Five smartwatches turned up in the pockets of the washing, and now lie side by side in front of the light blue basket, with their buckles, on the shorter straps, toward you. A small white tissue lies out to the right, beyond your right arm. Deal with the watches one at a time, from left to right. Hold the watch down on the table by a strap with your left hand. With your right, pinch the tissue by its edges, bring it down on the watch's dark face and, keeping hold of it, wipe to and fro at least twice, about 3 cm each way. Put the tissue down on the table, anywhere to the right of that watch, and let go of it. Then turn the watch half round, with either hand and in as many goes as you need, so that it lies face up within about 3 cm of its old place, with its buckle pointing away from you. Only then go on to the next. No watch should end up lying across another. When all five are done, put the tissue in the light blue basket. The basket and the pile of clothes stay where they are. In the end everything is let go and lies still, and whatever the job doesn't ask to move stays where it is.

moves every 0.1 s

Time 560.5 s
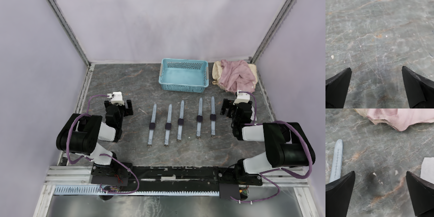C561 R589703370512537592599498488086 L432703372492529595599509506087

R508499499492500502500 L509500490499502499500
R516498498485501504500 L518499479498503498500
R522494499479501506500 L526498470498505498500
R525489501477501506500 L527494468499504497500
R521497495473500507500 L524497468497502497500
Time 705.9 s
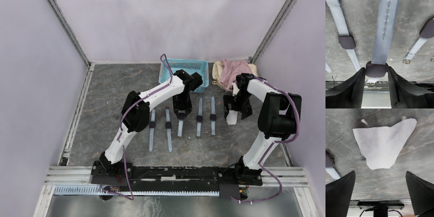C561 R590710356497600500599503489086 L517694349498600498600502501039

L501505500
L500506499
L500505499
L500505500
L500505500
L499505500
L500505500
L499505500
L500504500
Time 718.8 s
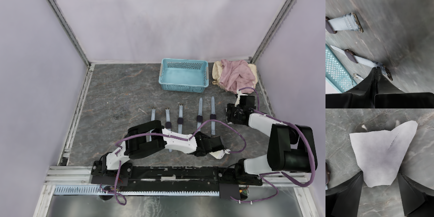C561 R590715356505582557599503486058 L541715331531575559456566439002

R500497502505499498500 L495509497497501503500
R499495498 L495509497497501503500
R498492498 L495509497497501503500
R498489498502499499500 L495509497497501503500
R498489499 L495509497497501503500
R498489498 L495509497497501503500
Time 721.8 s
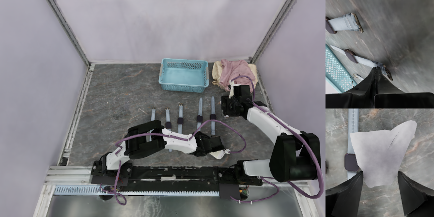C561 R578699358500583555600500502058 L541715331531575559456566439002

R464510477477486496500 L495509497497501503500
R464510480479485496500 L495509497497501503500
R464510482480485496500 L495509497497501503500
R477510483484489497500 L495509497497501503500
R480511484485490498500 L495509497497501503500
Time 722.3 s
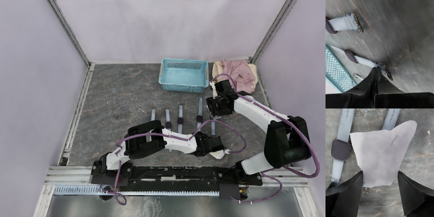C561 R563702356494592538598497521058 L541715331531575559456566439002

R482511485486491499500 L495509497497501503500
R478511487487490500500 L495509497497501503500
R482509488489492500500 L495509497497501503500
R486509488490493500500 L495509497497501503500
R488508489490494501500 L495509497497501503500
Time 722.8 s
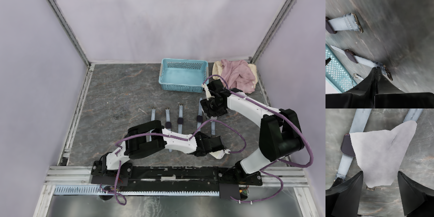C561 R557704354493595529595498530058 L541715331531575559456566439002

R487508490491494501500 L495509497497501503500
R488508489491494501500 L495509497497501503500
R489508488491495501500 L495509497497501503500
R489507489491495501500 L495509497497501503500
R489507490492495501500 L495509497497501503500
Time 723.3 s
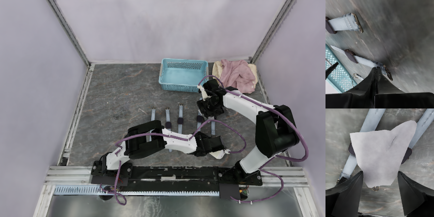C561 R553705354491597524593500536058 L541715331531575559456566439002

R490507490492495501500 L495509497497501503500
R493506490493497501500 L495509497497501503500
R496505491493498501500 L495509497497501503500
R498504491494499500500 L495509497497501503500
R498504491494499500500 L495509497497501503500
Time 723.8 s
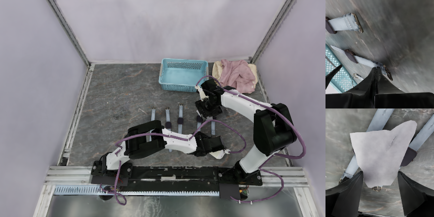C561 R552706354490597522592501538058 L541715331531575559456566439002

R498504491495499500500 L495509497497501503500
R498504491495499500500 L495509497497501503500
R499504492495499500500 L495509497497501503500
R499503494496500501500 L495509497497501503500
R500501497 L495509496497501503500
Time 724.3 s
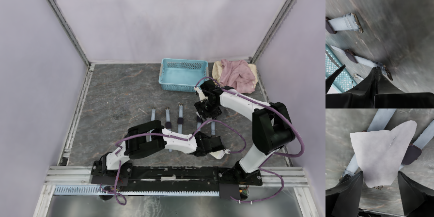C561 R551707351490598518592502539058 L541715331531575559456566439002

L495509497497501503500
L495509497497501503500
L495509497497501503500
L495509497497501503500
L495509497497501503500
R500506501498500498500 L495509497497501503500
R500512501495500497500 L495509497497501503500
R500515501494500497500 L495509497497501503500
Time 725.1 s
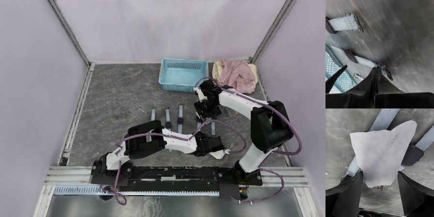C561 R551709352490598515592503539058 L541715331531575559456566439002

R502515499494500497500 L495509497497501503500
R503511498496500497500 L495509497497501503500
R502506499497500498500 L495509497497501503500
R502504499 L495509497497501503500
R502503499 L495509497497501503500
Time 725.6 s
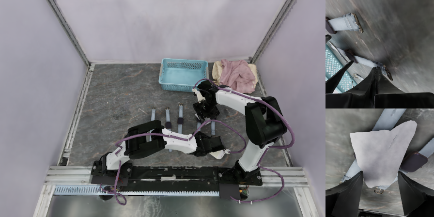C561 R550712352491599511592504539058 L541715331531575559456566439002

R502502498 L495509496497501503500
R502502498 L495509497497501503500
R502502499 L495509497497501503500
R502502499 L495509497497501503500
R496502497499498499500 L495509497497501503500
R490501495499496499500 L495509497497501503500
R483500491499493499500 L495509497497501503500
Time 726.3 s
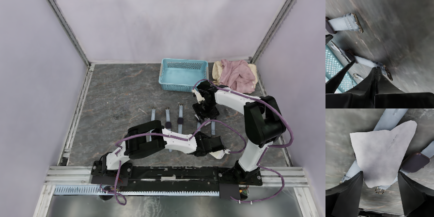C561 R550713351492599509592504540058 L541715331531575559456566439002

R477501488498490499500 L495509496497501503500
R479501488498491499500 L495509497497501503500
R483501489498493499500 L495509497497501503500
R496501495498498498500 L495509497497501503500
R506501500498502498500 L495509497497501503500
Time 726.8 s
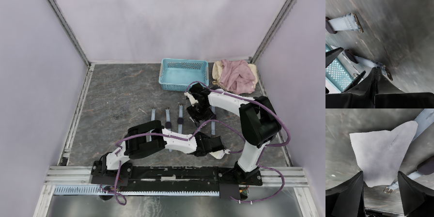C561 R543713348492599507588503548058 L541715331531575559456566439002

R515501506498506498500 L495509497497501503500
R522502509498508499500 L495509497497501503500
R524502509497509499500 L495509497497501503500
R522502507497508499500 L495509496497501503500
R507501500497502499500 L495509497497501503500
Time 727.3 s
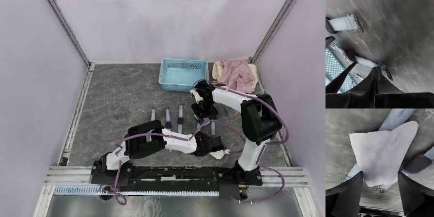C561 R549713352494600506591503540058 L541715331531575559456566439002

R495501495498498499500 L495509497497501503500
R485501490498494498500 L495509497497501503500
R479501487498491498500 L495509497497501503500
R478501486497491498500 L495509496497501503500
R482501487497493498500 L495509497497501503500
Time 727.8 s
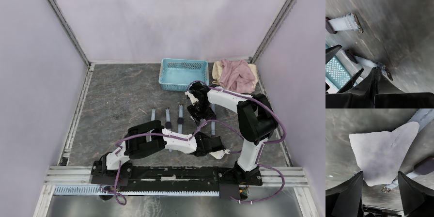C561 R544713349495600504588503547058 L541715331531575559456566439002

R497501494497498499500 L495509497497501503500
R507502500497503499500 L495509497497501503500
R517502505497506499500 L495509496497501503500
R523502507497509498500 L495509497497501503500
R525502507497509498500 L495509497497501503500
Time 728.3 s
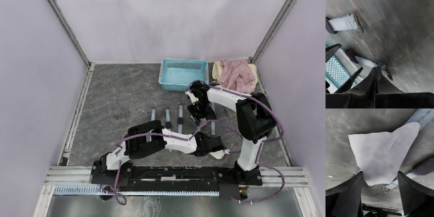C561 R546714351495600502590504544058 L541715331531575559456566439002

R522501505497508498500 L495509497497501503500
R508501500497502498500 L495509496497501503500
R497501495497498498500 L495509497497501503500
R486501490497494498500 L495509497497501503500
R480501487498492498500 L495509497497501503500
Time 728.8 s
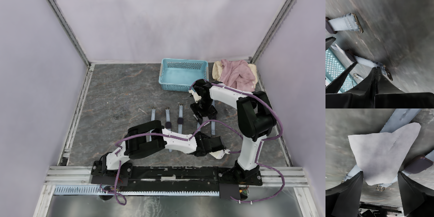C561 R548714351497600499591503542058 L541715331531575559456566439002

R479502485497491498500 L495509496497501503500
R483502486497493498500 L495509497497501503500
R497501494497498498500 L495509497497501503500
R507501499497503499500 L495509497497501503500
R516501504497506499500 L495509496497501503500
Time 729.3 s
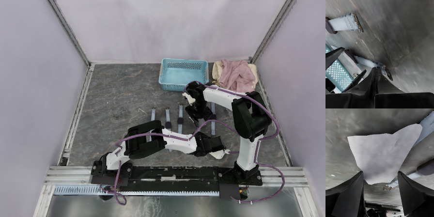C561 R543714349498600498588503548058 L541715331531575559456566439002

R522502507497509499500 L495509497497501503500
R525502507497509498500 L495509497497501503500
R522502505497508498500 L495509496497501503500
R517486502497506498500 L495509496497501503500
R516471502498506499500 L495509497497501503500
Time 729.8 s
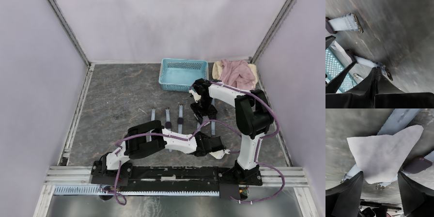C561 R550713352498600495592504539058 L541715331531575559456566439002

R513473501498505499500 L495509497497501503500
R510481498499503499500 L495509497497501503500
R506488493 L495509496497501503500
R503491493 L495509496497501503500
R503491496 L495509496497501503500
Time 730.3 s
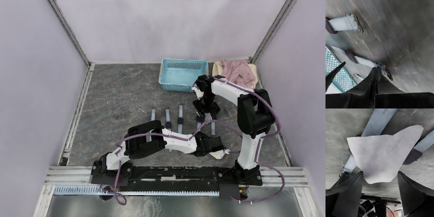C561 R552710353499600493593504537058 L541715331531575559456566439002

R502491497 L495509497497501503500
R502492497 L495509497497501503500
R502494498 L495509496497501503500
R502498498 L495509497497501503500
R502502498 L495509497497501503500
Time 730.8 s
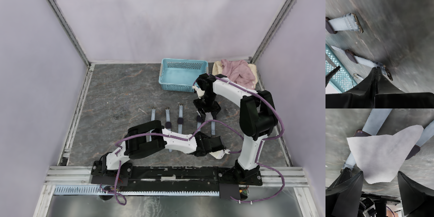C561 R552706353498600495593504537058 L541715331531575559456566439002

R502504497 L495509497497501503500
R502504497 L495509496497501503500
R501503498 L495509496497501503500
R501502500 L495509496497501503500
L495509497497501503500
L495509497497501503500
R512499501501505500500 L495509497497501503500
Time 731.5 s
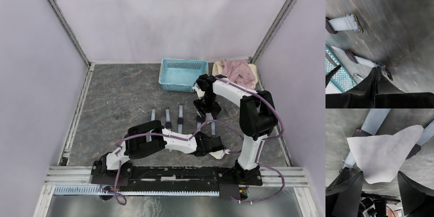C561 R553707352499600494593503537058 L541715331531575559456566439002

R524496502503510500500 L495509496497501503500
R535495503505515500500 L495509496497501503500
R538493507508517500500 L495509497497501503500
R536495510510517501500 L495509497497501503500
R534499511510517501500 L495509497497501503500
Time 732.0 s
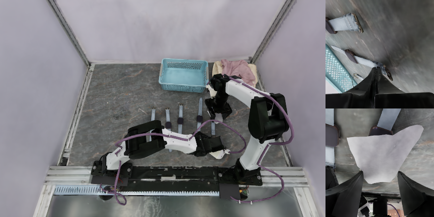C561 R567706351499600497598502519058 L541715331531575559456566439002

R530502510509515501500 L496494498497501503500
R527502511509513501500 L498479499497501503500
R523502512509511501500 L499466500497501503500
R526503512510513502500 L499467500497501502500
R530505512510515502500 L501468502
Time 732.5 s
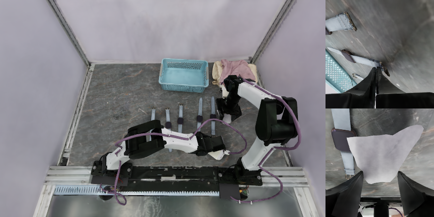C561 R579708351499600501600501502058 L539715329528579555451561437002

R532511512509513502500 L504469504501499497500
R530515513509510502500 L505468506501499496500
R520517514508505502500 L505468506502499495500
R512518513507501501500 L506468506502499494500
R504516514506498501500 L496463507502496491500
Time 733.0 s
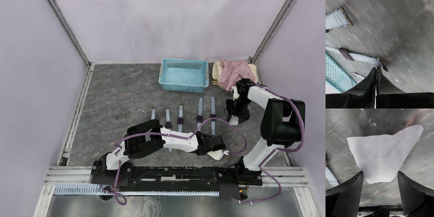C561 R590712351499600507599502489058 L538713329526580553450559437002

R501515512504498501500 L486461507501493488500
R500512510503498502500 L474465505500491486500
R499511508502498502500 L463477503498490488500
R499509507502498502500 L462488502497489489500
R499508506 L465491502497489488500
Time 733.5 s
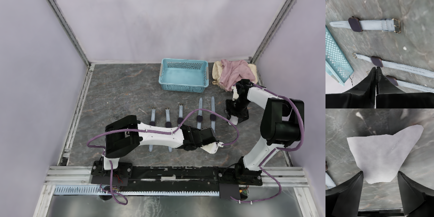C561 R590714352499600509599502489058 L526700330530578555463563431002

R499508506 L466493502497489487500
R499508505 L466494501497490486500
R499506505501498501529 L466496502497490486500
R499504504501499501529 L466498502497490486500
R499488502501500501522 L467500502496490486500
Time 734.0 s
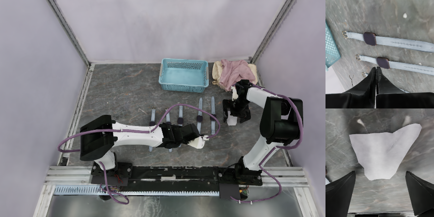C561 R590716354498600510600502491085 L509697330533577555480563425002

R498474501500502501500 L467501502496490486500
R487468501499506501500 L467501501496490486500
R477464504500509501500 L467502501497491486500
R465470505500513501500 L467502501496491487500
R457477503499514501500 L466503501496491487500
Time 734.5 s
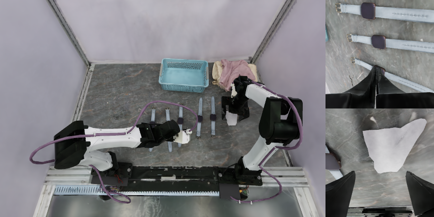C561 R585711355498600509599504485086 L493696331537575555498560420002

R454484503499516501500 L467502502496491488500
R455488503499518501500 L466504501496492488500
R456491504498519501495 L465504500495492489500
R456493504497519501495 L464506499495492490500
R455495505497519500490 L463507498494493491500
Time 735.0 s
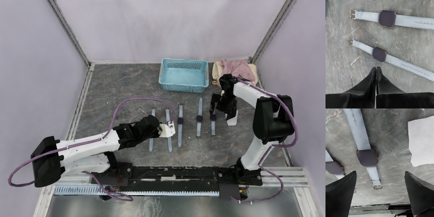C561 R569709357497600508595505471081 L478694332541571558517556419002

R455496503497519500490 L463510497493494491500
R468495502497515500490 L475512496494497495500
R472494502497515500494 L489513495495500498500
R475494502497514500500 L501513494496503501500
R473494502498513500500 L503514495497503502500
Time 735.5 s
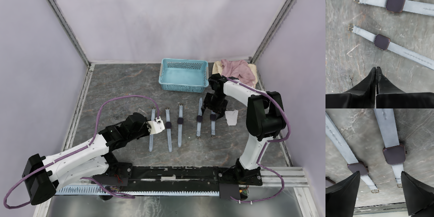C561 R557710358497600506590505457069 L470693332543570558528551418002

R478494500498510499500 L502513497498503503500
R480494499498509499500 L502512498498502503500
R484493500498508499500 L502509499
R484493500498508499500 L503503501
R484493499498507499500 L504499501
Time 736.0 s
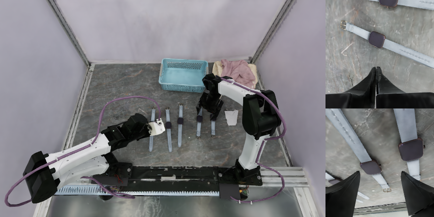C561 R551711359497600505587505451069 L469697331541573555525549416002

R485493499498506499500 L504498502
R486494499499506499500 L503498501
R487494499499505499500
R488494499499505499500
R490493499499504499500
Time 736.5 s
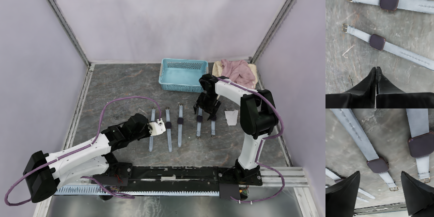C561 R548711359497600505585505447069 L470696331542572555525550417002

R493493500499503499500
R495493499499503499500
R496493499
R496493498
R496493498
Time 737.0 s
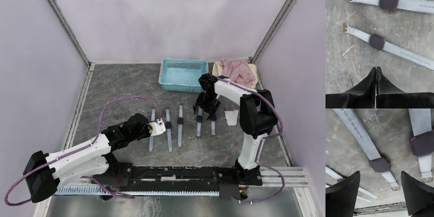C561 R547710359497600504584505446069 L470696331542572555525550417002

R496494498
R498497498
R500499498
hold
hold
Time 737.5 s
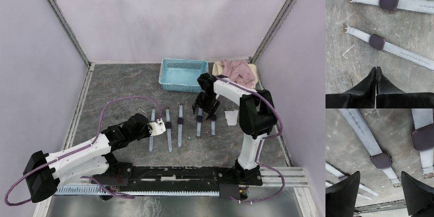C561 R546709358498600503583504444069 L470696331542572555525550417002

hold
hold
R501500502
R501500502
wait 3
R500509500
R500519499500501500500
R499523498
R500525497
R500521497
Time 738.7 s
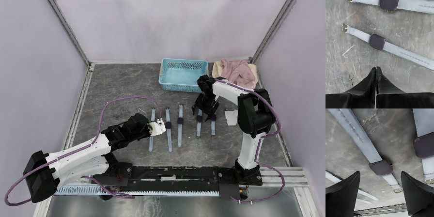C561 R546714358498600503583503444069 L470696331542572555525550417002

R500516498
R500512498
R500510497
R501509496
R501509495
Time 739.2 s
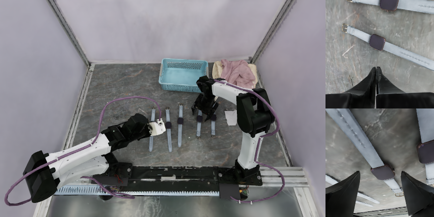C561 R546715359498600504583504444069 L470696331542572555525550417002

R501509494
R501508494
R501507495499501499493
R500504497500501500493
R500501499500500500486
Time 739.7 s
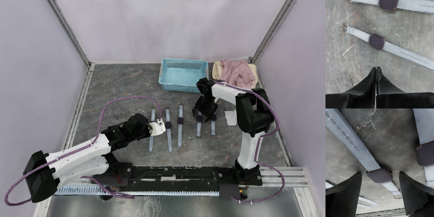C561 R546718358499600503582503443061 L470696331542572555525549417002

R499500500500500500486
R499498501501500500486
R499498501501500500486
R500498501501500500486
R500498501500500500486
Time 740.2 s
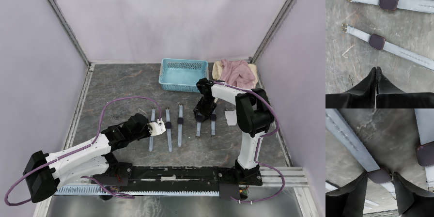C561 R546718357499600503582503443043 L470696331542572555525549417002

R500499500500500500486
R500499501500500500493
R500499501501500500493
R500491501501500500493
R500484501
R499467499
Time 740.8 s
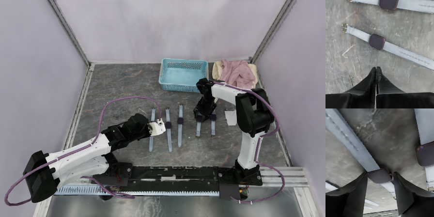C561 R546717357499600503582502443043 L470696331542572555525549417002

R499451497
R498436495
R498429493
R500446491
R502467489
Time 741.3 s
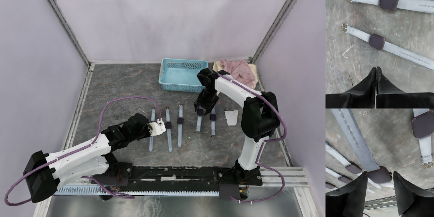C561 R545700358498600507583505444043 L470696331542572555525549417002

R504485488496500499490
R503491491497500500490
R502491495
R501491497
R500491498
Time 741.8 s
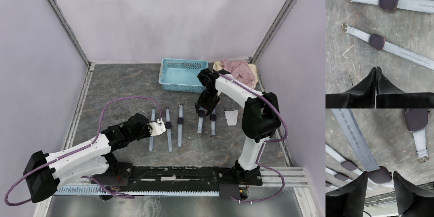C561 R546699356499600503583502444043 L470696331542572555525549417002

R500492500
R499492501
R499494502
R499496501
hold
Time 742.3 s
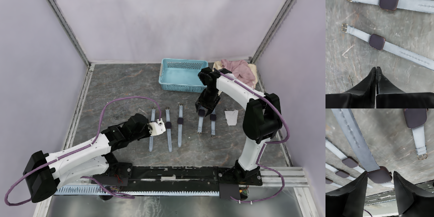C561 R545697356498600504583504444043 L470696331542572555525549417002

hold
hold
hold
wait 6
R500502500500478499490
R500502500500456499490
